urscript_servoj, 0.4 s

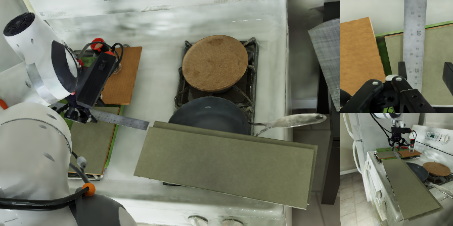R joints 7 21 10 -96 -4 116 -48, 630 178 105, -1 1 -100, -91 42 1, 46. Camera 109 -230 901, 50 22 -84, -5 -96 -28
servoj([0.1156, 0.3592, 0.1787, -1.6774, -0.0631, 2.0293, -0.8458])
rq_move(122)

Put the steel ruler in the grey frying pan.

servoj([0.1163, 0.3825, 0.1779, -1.6389, -0.0762, 2.0150, -0.8632])
rq_move(123)
